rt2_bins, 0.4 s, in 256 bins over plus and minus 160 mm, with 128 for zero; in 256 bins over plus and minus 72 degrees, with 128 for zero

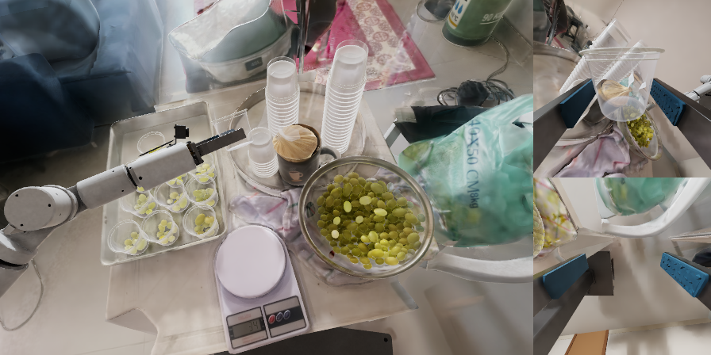R 410 -421 169, 0 1 -100, 1 -100 -1, 94. L 576 153 203, 58 -81 -11, -52 -47 71, 67. Camera 254 2 631, 47 15 -87, 12 -99 -11

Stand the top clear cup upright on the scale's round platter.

0 128 128 128 128 128 128 0 65 114 81 153 94 126 81
